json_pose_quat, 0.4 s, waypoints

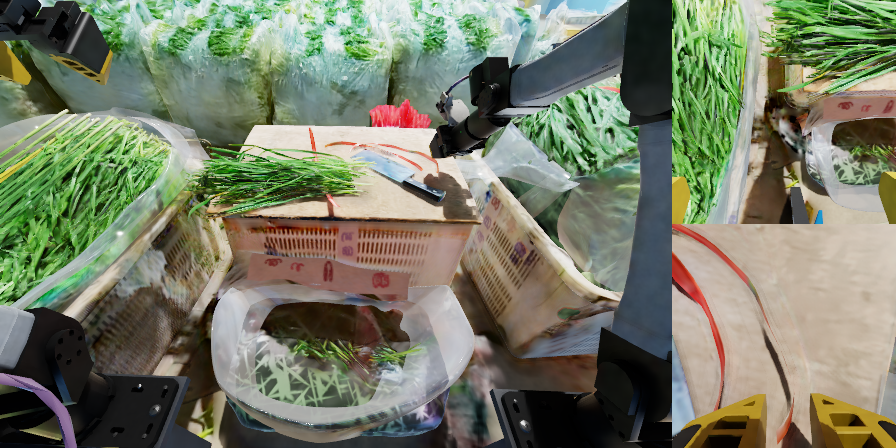R 553 -239 60, 61 21 -76, 31 -95 -2, 18. L 279 346 306, 45 -2 -89, -1 -100 2, 93. Camera -73 -1 404, 72 2 -69, 4 -100 0
{"right": {"position": [0.553, -0.239, 0.060], "rotation": [0.062, -0.928, -0.145, -0.338], "gripper": 0.018}, "left": {"position": [0.279, 0.346, 0.306], "rotation": [0.009, 0.973, -0.003, 0.232], "gripper": 0.093}}

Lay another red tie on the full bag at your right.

{"right": {"position": [0.566, -0.235, 0.025], "rotation": [0.052, -0.928, -0.129, -0.346]}}
